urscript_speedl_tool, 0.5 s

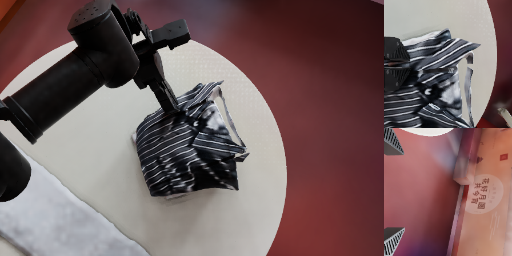R 444 781 138, 6 60 80, 100 1 -8, 108. L -46 847 391, 33 92 -21, 17 -27 -95, 10. Camera 957, 0 93 37, 100 0 0

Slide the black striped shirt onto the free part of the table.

speedl(in_tool([0.000, 0.000, 0.000, 0.00, 0.00, 0.00]), a=5) # right
rq_move(0) # right
speedl(in_tool([0.002, 0.005, -0.013, 0.00, 0.00, -0.01]), a=5) # left
rq_move(255) # left
